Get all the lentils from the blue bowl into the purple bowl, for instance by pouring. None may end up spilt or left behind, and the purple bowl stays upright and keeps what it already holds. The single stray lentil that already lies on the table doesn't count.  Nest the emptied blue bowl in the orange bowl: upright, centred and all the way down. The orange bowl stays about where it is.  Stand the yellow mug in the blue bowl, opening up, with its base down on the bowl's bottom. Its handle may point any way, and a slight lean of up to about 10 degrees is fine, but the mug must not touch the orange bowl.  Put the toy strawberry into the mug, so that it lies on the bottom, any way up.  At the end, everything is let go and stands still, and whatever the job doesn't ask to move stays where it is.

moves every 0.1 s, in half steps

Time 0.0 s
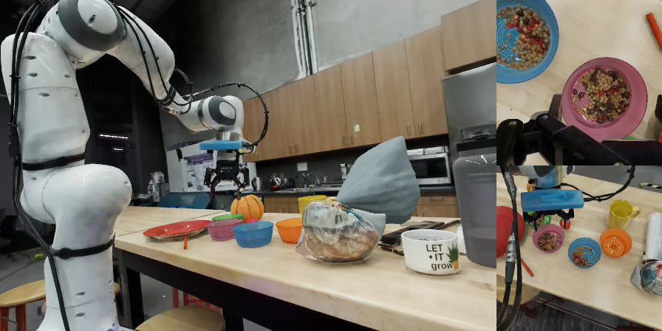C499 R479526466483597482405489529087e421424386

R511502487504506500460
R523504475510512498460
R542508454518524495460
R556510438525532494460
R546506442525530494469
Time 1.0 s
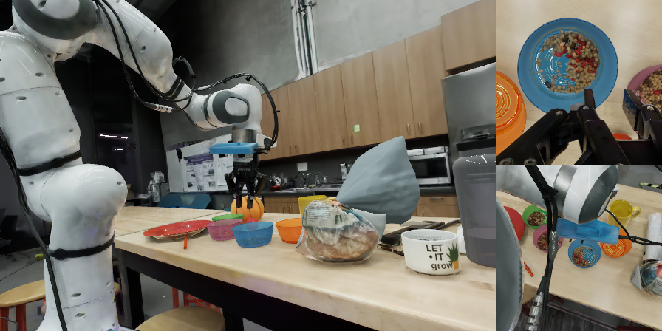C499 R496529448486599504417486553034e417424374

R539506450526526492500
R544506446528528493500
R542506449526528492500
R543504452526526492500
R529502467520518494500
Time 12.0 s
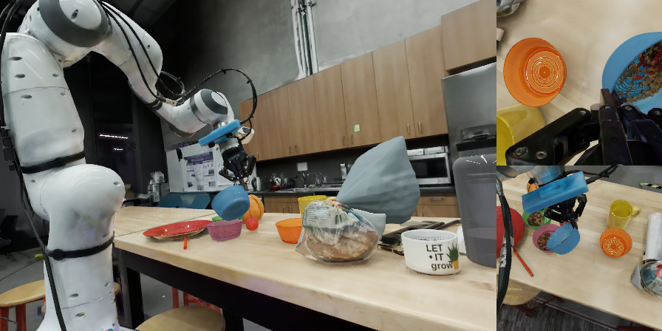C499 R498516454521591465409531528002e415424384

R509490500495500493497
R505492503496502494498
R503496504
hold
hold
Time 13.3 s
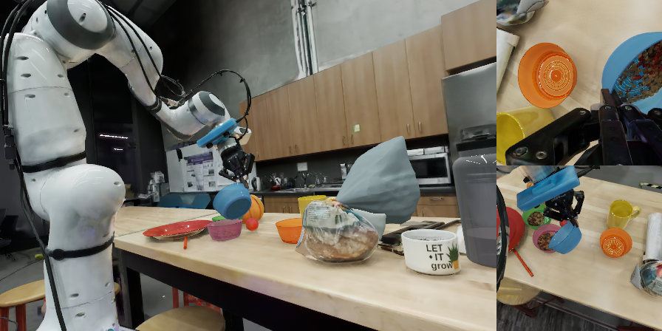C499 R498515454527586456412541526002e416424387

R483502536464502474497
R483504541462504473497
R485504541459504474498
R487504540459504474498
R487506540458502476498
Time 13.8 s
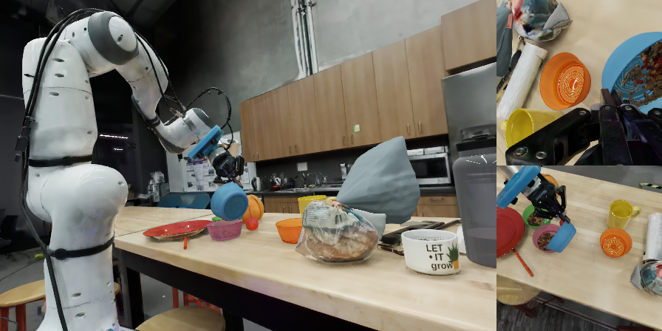C499 R493514460541566437422561514002e422426400

R487506540460502477498
R485508540462502477498
R486508538463502480498
R486508538463502480498
R486508538465502481498
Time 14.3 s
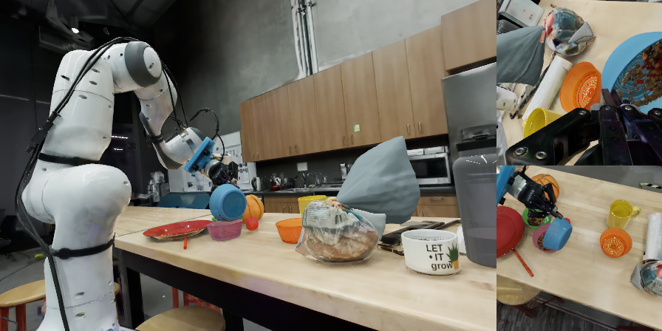C499 R490514466549542424433574497002e428432416

R485508537465502481498
R483510536465502481498
R484508534467502482498
R485508531470502484498
R488508525475502488498
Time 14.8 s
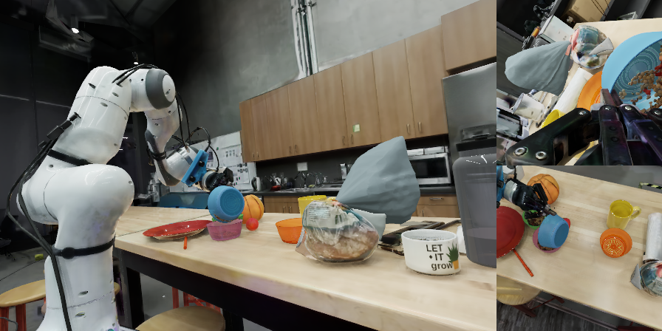C499 R487515471554519418444580481002e431441430

R494506517484504492498
R496504513485504495498
R497502512486504493498
R494500513482502491498
R493504514482502491498
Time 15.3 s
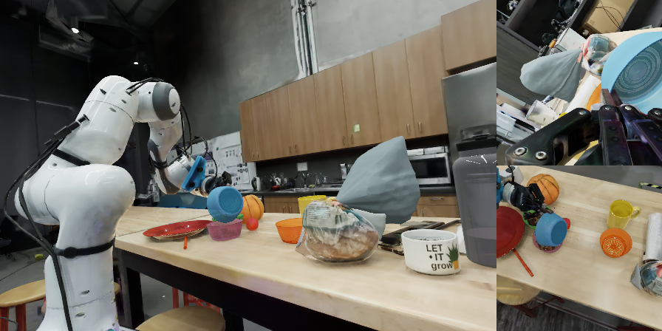C499 R486515474554507416449582474002e431447437

R495506511487502496498
R497506505492502498498
hold
R504500497
R504498497
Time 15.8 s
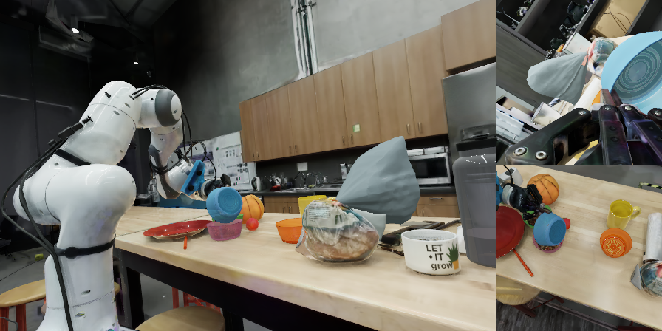C499 R485516476554502416451582471002e431450440

R504500497
R502500496
hold
hold
hold
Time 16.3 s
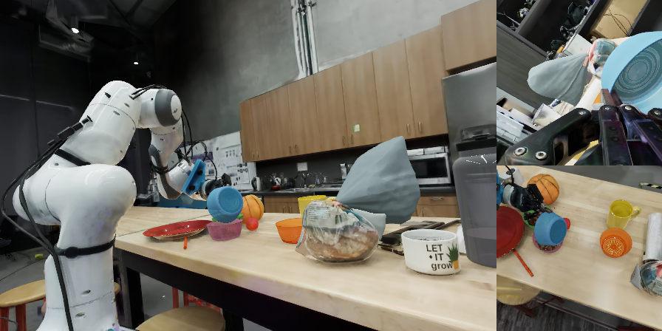C499 R485515475554502416451582470002e431450440

hold
hold
hold
hold
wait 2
R506496492506502505498
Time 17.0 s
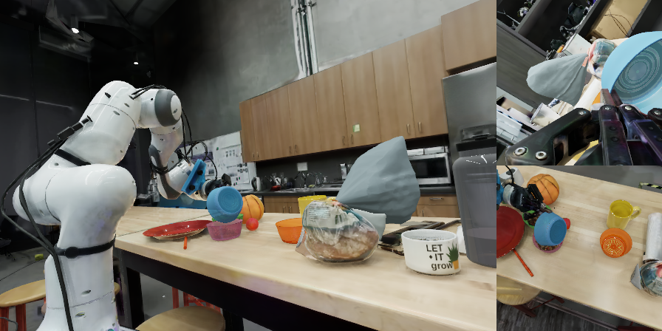C499 R485516475554502416450581470002e431449440

R515490487514500509498
R531478477527500517498
R547470467541500526498
R559466455550498530498
R563464443552498531498
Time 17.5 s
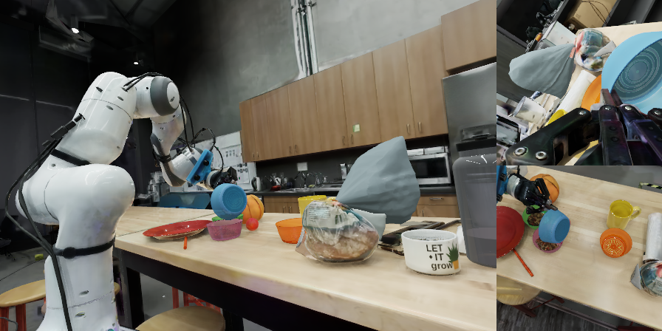C499 R491513473550521416440578484002e432443432

R562474439552496530498
R559486437552494530498
R557498436551494527498
R557506436551494527498
R556510438551494527498
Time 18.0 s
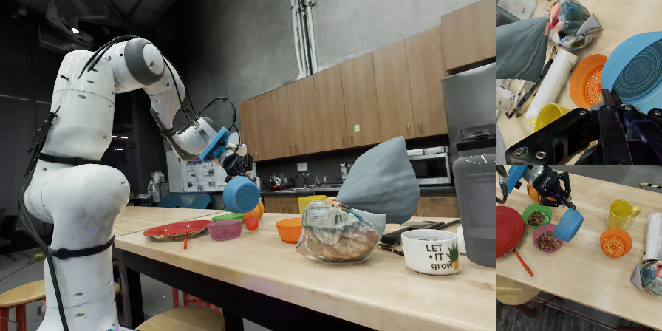C499 R503510464542555428426567508002e430431412

R555512440551494527498
R554510442550496526498
R554510444550496526498
R553510445550496526498
R554510448551496524498
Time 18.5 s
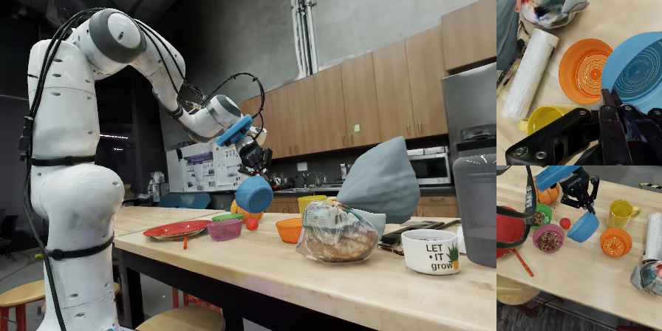C499 R515512455529580448415547525002e426426398

R553512450551496524498
R551512454551496524498
R550518455551496524497
R551520458551496524497
R552526461551498522497
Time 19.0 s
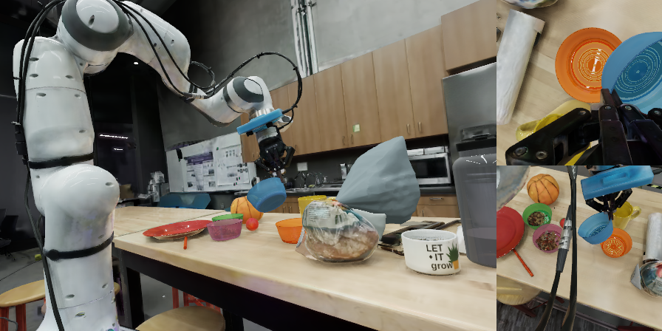C499 R526514446511596475409520536002e426425390

R553530463550498522497
R553536463550498522497
R554542466547498522498
R543534479533498514497
R546534482530500512497
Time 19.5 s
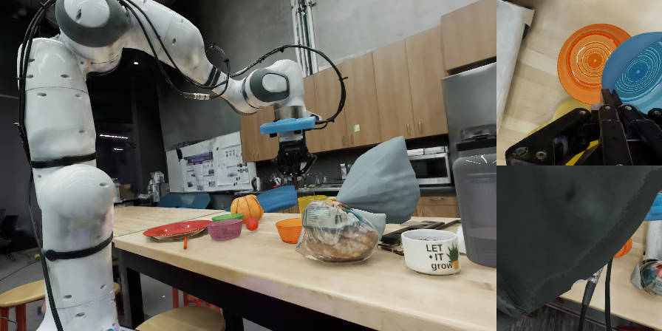C499 R533520439495600503408494538002e430425388

R545528489528500511497
R547526489528500511497
R541520489519500507497
R537518487517500506497
R529514490514500507497
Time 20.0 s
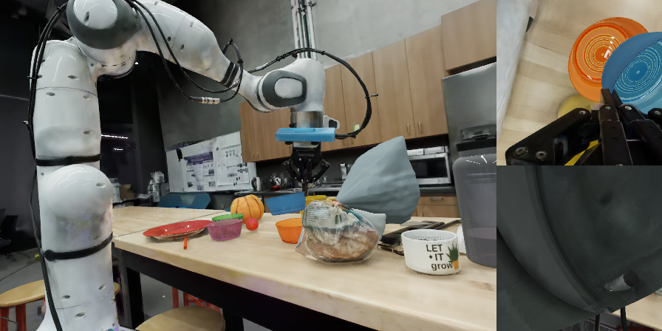C499 R538524437488598518409482536002e435427390

R525512490514500507497
R524512487512500508498
R522510486512500508498
R522510486512500508497
R522510486512500508497
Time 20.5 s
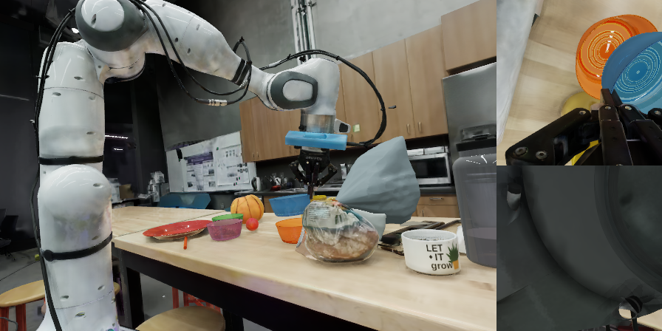C499 R541526435484595526409475535002e439428391

R519508489508500506497
R515506492505500504497
R509504495
R506502496
R506500496
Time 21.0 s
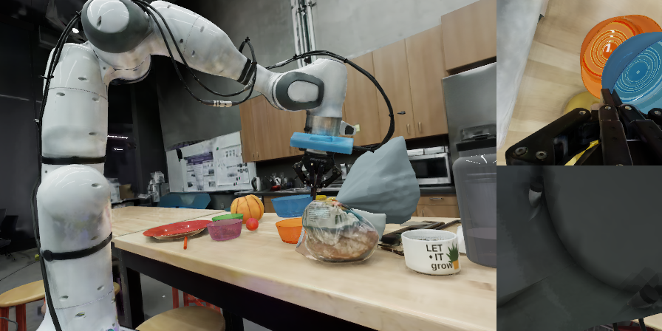C499 R542527435482594528410473534002e441429392

R504500495
R504500495
R504502497
hold
hold
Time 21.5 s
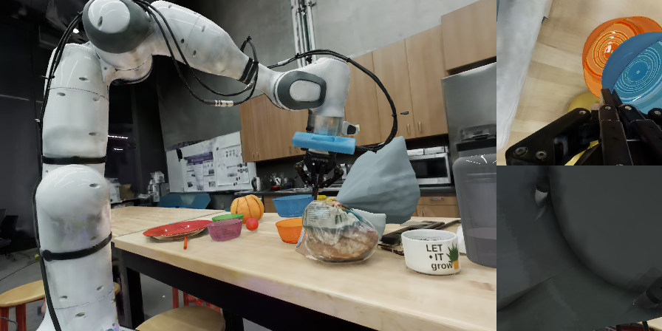C499 R543527434482594528410472534002e442429392

hold
hold
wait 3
R498496495500508500497
R497494492500514500497
R495492487500528500497
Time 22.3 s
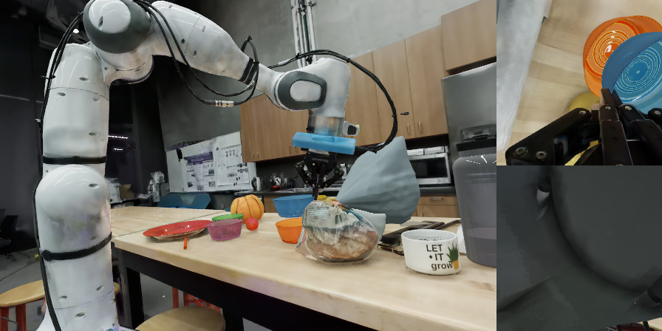C499 R543527434482594529411472536002e442429392

R491488482500542500498
R485486480501550498497
R480486477500556496497
R474490476500558496498
R471494477502558496497
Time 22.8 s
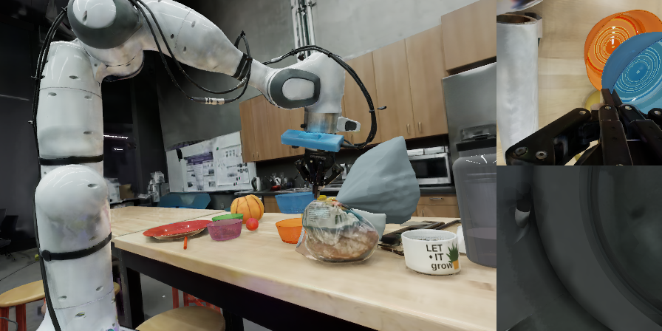C499 R543525431489594532425471560002e437427389

R467498477500558496497
R467502477500558496497
R464504478500558496498
R463506480498556495498
R460508481498556495498
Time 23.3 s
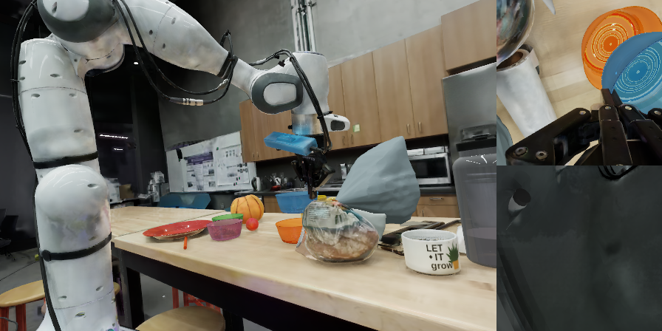C499 R540525428500594535449470581002e428425383

R460510481495556496497
R459512483495556496497
R459514483495554496497
R459516485496554494497
R460518485496554494497
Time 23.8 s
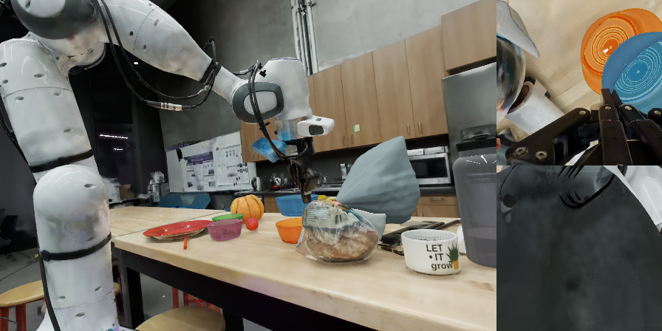C499 R536527426511594532479471593002e420424380

R460522487496556494497
R459524489498556495497
R460526492498554495498
R461528493498552495498
R469530492496544494497
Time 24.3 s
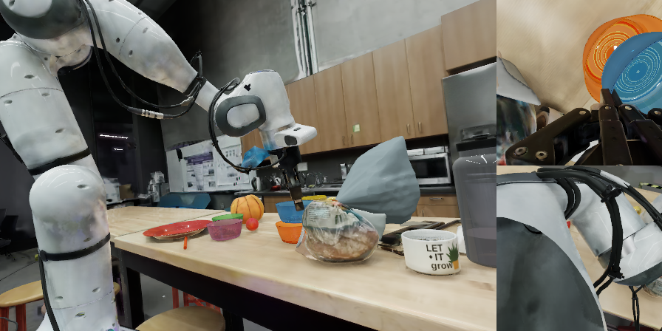C499 R531532426519595526510472595002e414424379

R473530492496534494497
R479526492497524492498
R484524492499514493498
R488522492499510493498
R490520493498506495498
